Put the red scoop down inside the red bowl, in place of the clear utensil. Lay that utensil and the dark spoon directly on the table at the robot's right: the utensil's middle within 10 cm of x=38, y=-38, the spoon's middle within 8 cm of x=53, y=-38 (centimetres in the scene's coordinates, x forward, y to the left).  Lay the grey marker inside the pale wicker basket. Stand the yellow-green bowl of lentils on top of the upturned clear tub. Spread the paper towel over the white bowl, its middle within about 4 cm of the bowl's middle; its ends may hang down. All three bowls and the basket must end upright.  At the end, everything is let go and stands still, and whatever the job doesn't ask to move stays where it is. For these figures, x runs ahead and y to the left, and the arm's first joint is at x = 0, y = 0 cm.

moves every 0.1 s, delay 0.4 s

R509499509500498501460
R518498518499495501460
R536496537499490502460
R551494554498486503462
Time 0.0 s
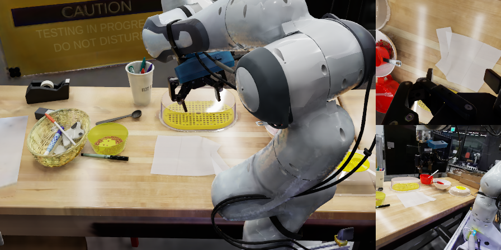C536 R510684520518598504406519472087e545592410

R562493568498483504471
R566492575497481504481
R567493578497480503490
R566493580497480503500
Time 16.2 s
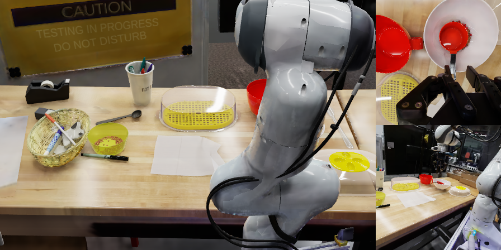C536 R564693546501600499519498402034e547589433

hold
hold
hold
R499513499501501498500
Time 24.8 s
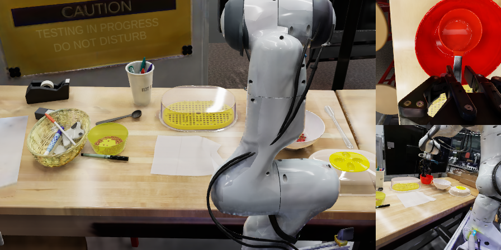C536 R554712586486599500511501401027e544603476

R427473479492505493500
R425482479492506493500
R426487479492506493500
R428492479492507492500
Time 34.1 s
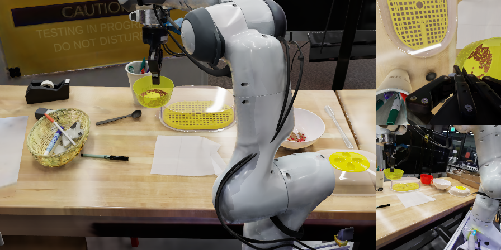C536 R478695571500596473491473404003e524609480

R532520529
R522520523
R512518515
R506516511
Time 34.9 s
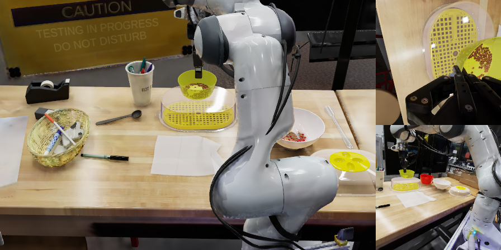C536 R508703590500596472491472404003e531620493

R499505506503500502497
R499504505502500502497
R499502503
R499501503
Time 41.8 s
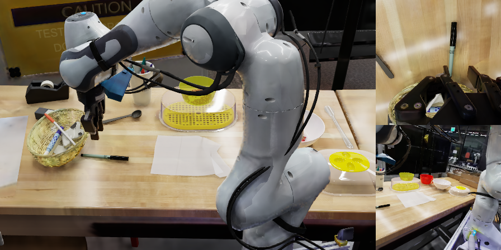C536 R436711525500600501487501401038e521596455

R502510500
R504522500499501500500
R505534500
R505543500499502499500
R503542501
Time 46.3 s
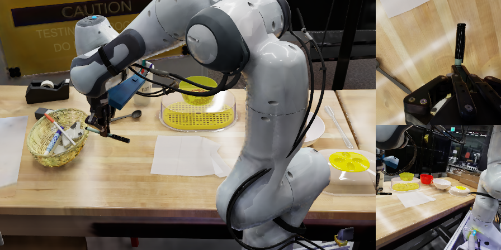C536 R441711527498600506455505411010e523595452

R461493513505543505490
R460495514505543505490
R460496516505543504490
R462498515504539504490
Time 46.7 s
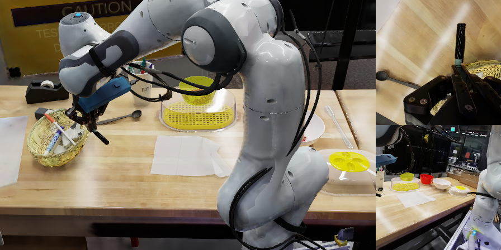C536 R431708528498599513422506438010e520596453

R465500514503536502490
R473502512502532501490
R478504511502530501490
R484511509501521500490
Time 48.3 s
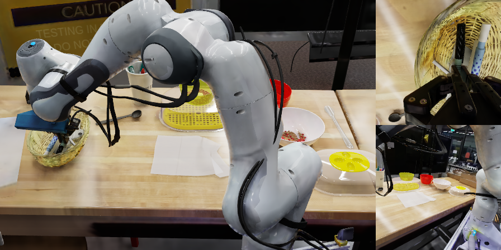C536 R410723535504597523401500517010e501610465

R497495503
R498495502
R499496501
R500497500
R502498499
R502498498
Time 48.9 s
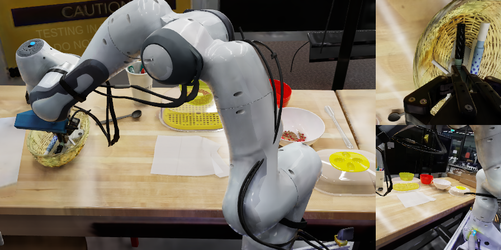C536 R410723535504597524401500517010e501610465

R502499498
R502499498
R501500498
hold
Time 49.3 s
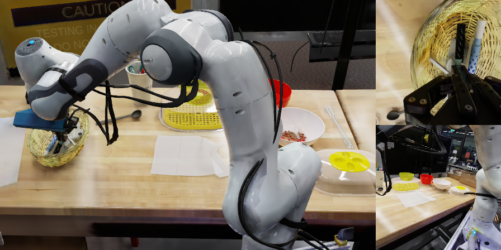C536 R409722536504597524401500517010e501611465

hold
hold
R500499499499500500514
R500499499499500500513
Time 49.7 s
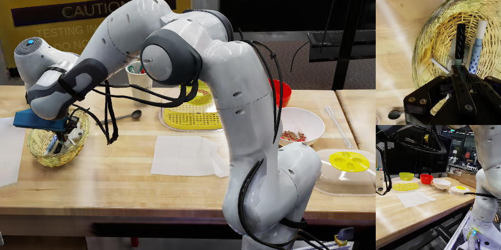C536 R409722536505597524401500517010e501611465

R500499499499500500512
hold
hold
hold
hold
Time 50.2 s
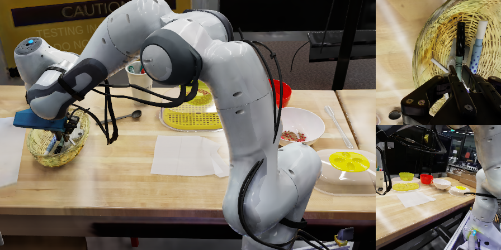C536 R409722535505597524402501518021e501611465

hold
hold
hold
hold
hold
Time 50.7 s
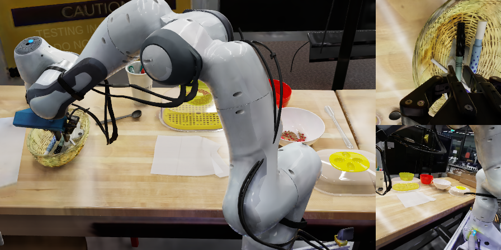C536 R409722535505597523402501518022e501611465

hold
hold
R500489500
R500478500
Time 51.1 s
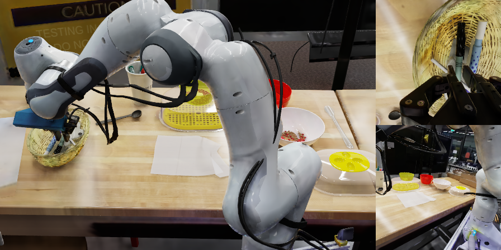C536 R409722535505597523402501517022e501611465

R504462503500501501500
R508450505500502501500
R518454512499510502514
R526463519497518503514
R538478531496527504511
R546488542495535505500
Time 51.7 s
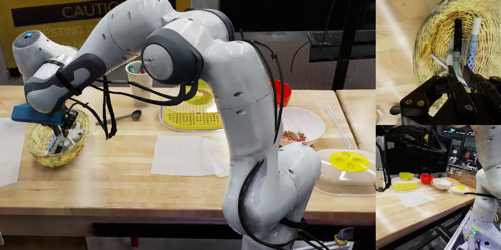C536 R409717536505597523402501518022e502610464

R549497546495539506500
R548501546494542506500
R543504542494543506500
R539506540494543506500
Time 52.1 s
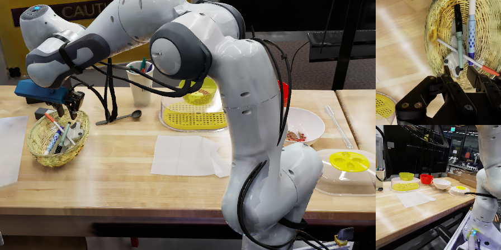C536 R416705542506598518406499534036e506606464

R540512544494543506500
R544516549494542505500
R540518546495537504500
R534518541496532504500
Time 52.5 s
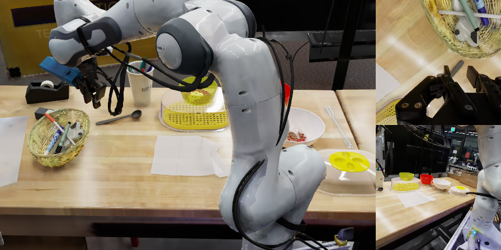C536 R431705555505599509427498568036e510607468

R518513527498522502500
R506508515499514501500
R499504507500508500500
R497502503500506500500
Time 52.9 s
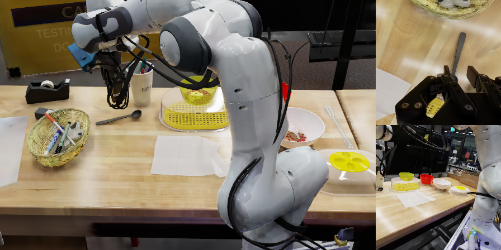C536 R445708568501600501457500590036e512609473

R499502503500505499500
R499502503500505499500
R500503503501504499500
R500503503
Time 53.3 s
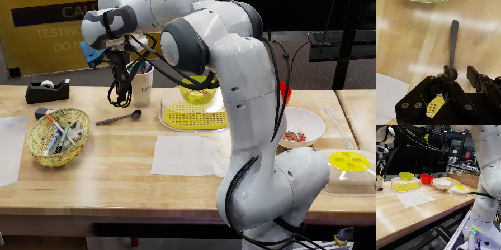C536 R448710572499600499468501595036e513611477

R501502502
R501501502
R501500502
R501499502
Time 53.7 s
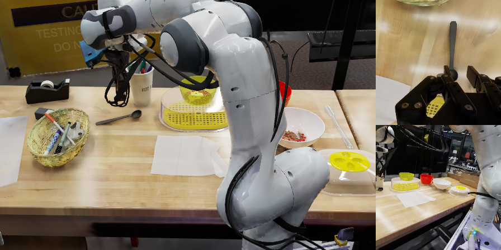C536 R447710573499600499471501596036e512612477

R501499502
R501500502
R501500502
hold
hold
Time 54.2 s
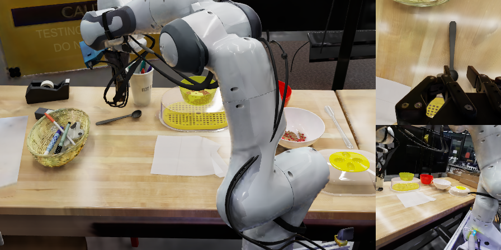C536 R447710573500600499472501596036e512612477

hold
hold
hold
hold
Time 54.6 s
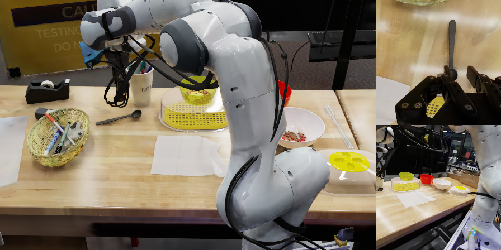C536 R448710573500600500472500596036e512612477

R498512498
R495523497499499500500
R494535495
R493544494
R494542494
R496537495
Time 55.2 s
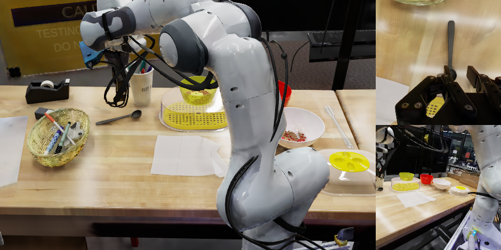C536 R447711573500600500472500596036e512612477

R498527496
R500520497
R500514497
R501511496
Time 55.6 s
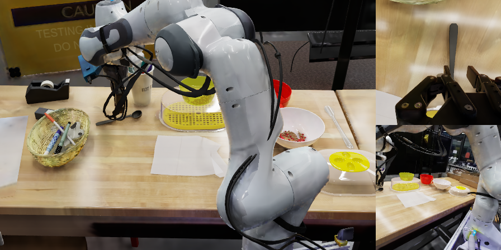C536 R445723573500600500471501596036e509616480

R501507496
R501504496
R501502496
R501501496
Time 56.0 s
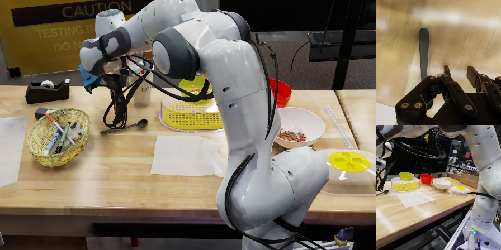C536 R445730573501600500471501596036e508618482

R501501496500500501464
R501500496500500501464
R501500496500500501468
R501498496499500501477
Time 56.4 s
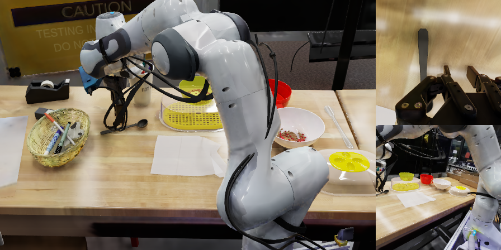C536 R445731573501600500471501596036e508619482

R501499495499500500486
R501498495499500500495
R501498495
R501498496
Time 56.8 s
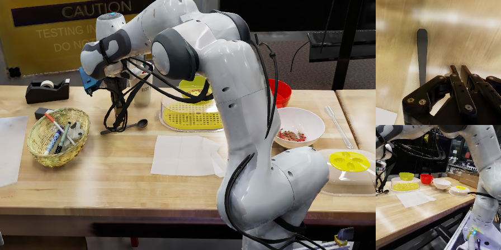C536 R445731573500600500471500596010e508619482

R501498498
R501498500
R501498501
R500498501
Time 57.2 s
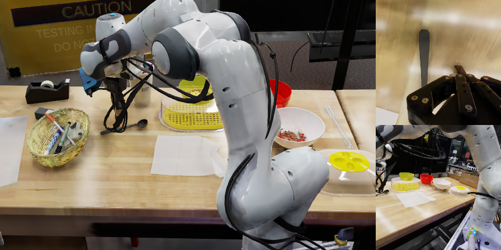C536 R445732572500600500471500596000e508618482

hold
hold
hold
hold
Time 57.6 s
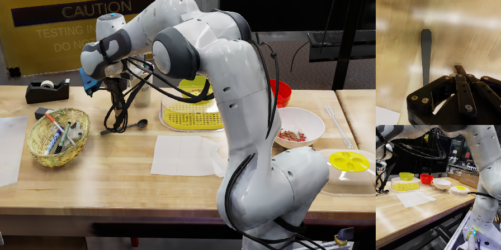C536 R445731572500600500471500596000e508618481

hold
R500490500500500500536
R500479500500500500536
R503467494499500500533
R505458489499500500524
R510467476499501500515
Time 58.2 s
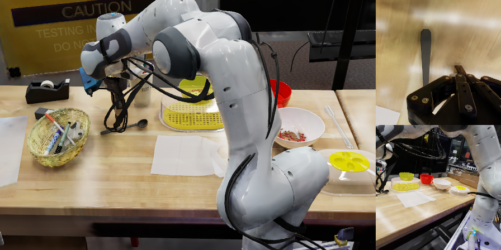C536 R445731572500600500471500596003e508617481

R515480463500501500507
R517503461
R516519465
R510527479
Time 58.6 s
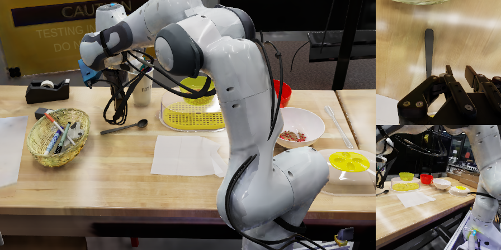C536 R446721570500600500471500596037e511613478

R505529489
R501525497
R498520501
R496517504
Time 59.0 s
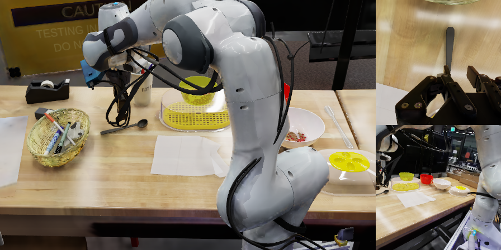C536 R450721561500600498472502596036e514608473

R495516506
R494513506
R494511507
R494509507
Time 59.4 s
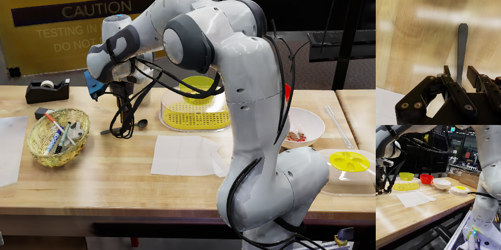C536 R452728558500600498472502596036e514608473

R494507507
R494507507502500501464
R494507507502500501464
R495506505501500500467
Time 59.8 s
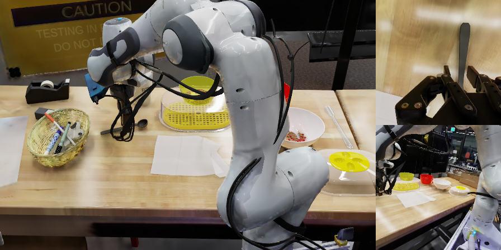C536 R452729558500600498472502596036e514608473

R497505504501500500477
R498502504501500500486
R499502504500501500488
R500502503500501500488
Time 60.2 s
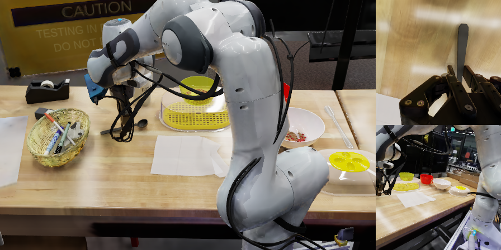C536 R451730558500600499472501596019e513608473

R500502503500500500488
R500502502
hold
hold
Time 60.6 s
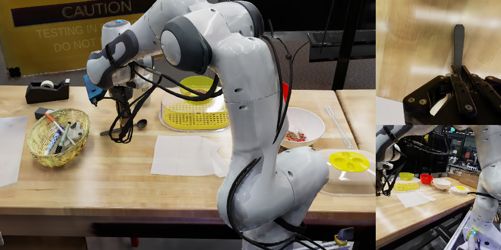C536 R450731559499600500472500596012e513609473

hold
hold
hold
hold
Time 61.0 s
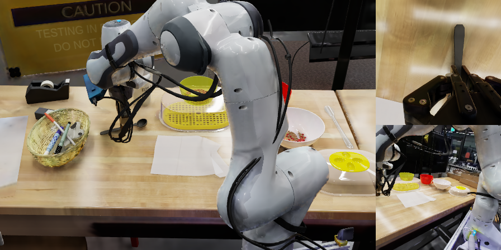C536 R450731559499600500472500596012e513609474

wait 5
R500489499
R501477499
R504451499
R508427497
R529413496499493499490
R548409495499486499490
R570419495499479500490
R583431495498476500490
R591444493498476500490
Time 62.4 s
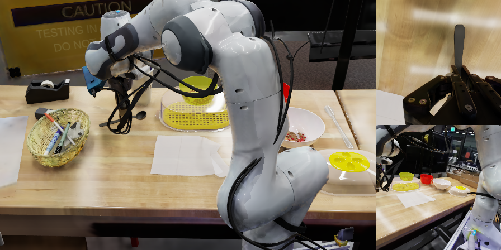C536 R450722562499600501472499596012e514607472

R592452490498476500490
R592459487498475500490
R591464486498474500490
R591470486498472500490
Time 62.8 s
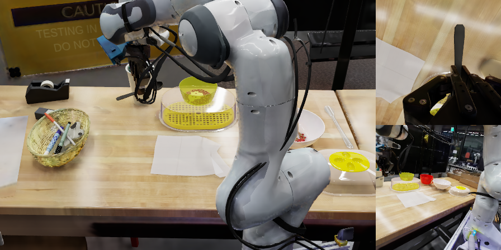C536 R467699566500600501456499590012e523600465

R592476487498470501490
R592482487498470501490
R592486488498470501490
R590489488498471501490
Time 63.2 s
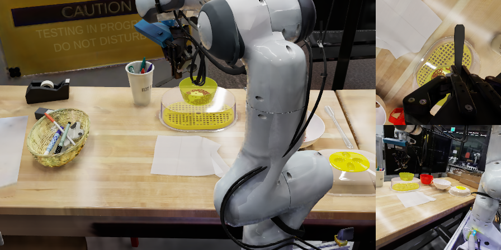C536 R495688570501600501437500577012e533595459

R589491489498470501490
R587495490498469501490
R586498491498469501490
R585506493498471501490
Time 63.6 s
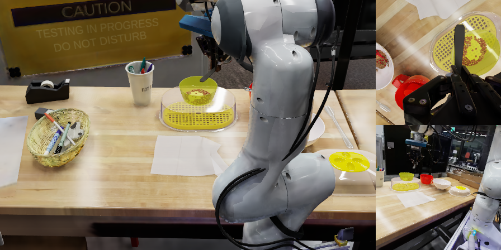C536 R524684573501600501418500557012e539593456

R584513496498473501490
R582522501499474501490
R581528507500475501490
R579532510500475501490
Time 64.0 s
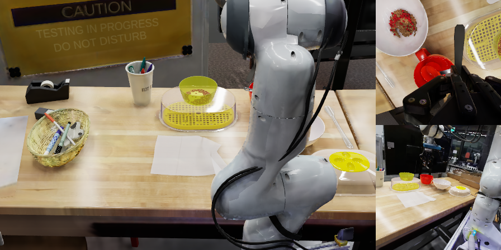C536 R553684574502600500405501532012e543593456

R578534511500474501490
R567539511500477501490
R556543511500480501490
R534549509501486501490
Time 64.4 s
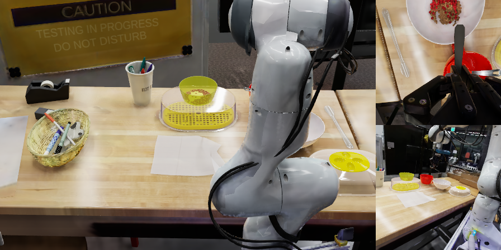C536 R579692573501600499400501508012e547596461

R517554507501491501490
R505549505501494501490
R499542503501496501490
R497532500501497501490
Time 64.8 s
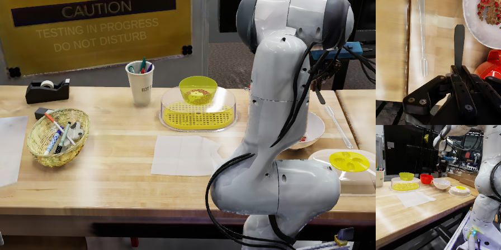C536 R600705575501600499401501488012e551601472

R497523498502497502490
R498515497502497502490
R498511496502497502490
R498507496502498502490
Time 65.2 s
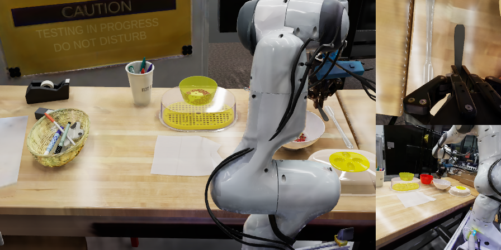C536 R603722577502600498401501484012e552607481

R497505497502498502490
R497502497502498502490
R497499496502498503490
R497499496502498503490
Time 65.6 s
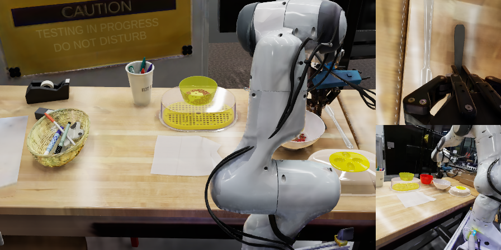C536 R603729578502600497401502483012e552610484

R497499496502498502490
R497499496502497502490
R496499496502497502490
R496499495501498502490
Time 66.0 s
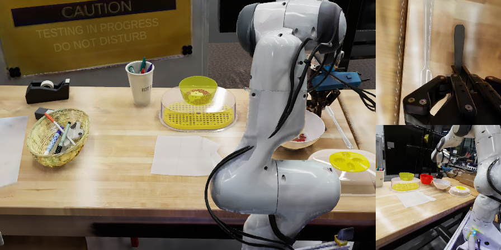C536 R603730578502600498401502484012e552610484

R496499495
R496499495
R496499495
R497499495
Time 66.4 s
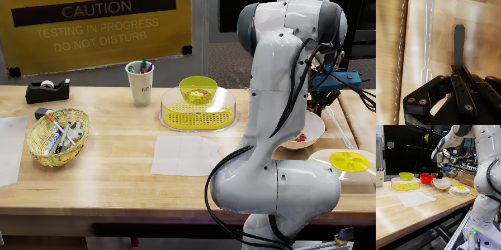C536 R603730578502600498401502483012e553610484

R497499495
R497499496
R498499497
hold
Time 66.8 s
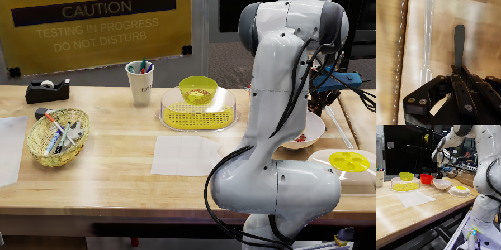C536 R603730578501600499402501482012e553610484

hold
hold
hold
R501499501500500500514
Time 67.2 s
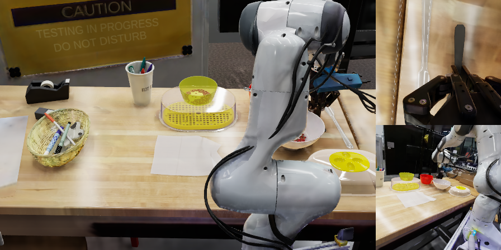C536 R602730577500600499402500481012e553609483

R501499501500500500512
R501499501500500500512
R501498502
R501498502
